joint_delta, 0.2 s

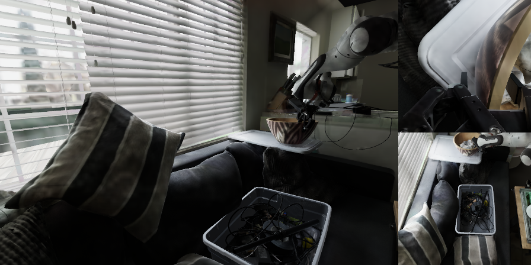R joints -31 37 -18 -92 26 148 68, 537 -568 154, 30 -22 -93, 69 -63 37, 50. Camera 211 690 392, 66 -72 -21, -74 -67 -3

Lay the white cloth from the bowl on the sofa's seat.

R499495500498500496499499
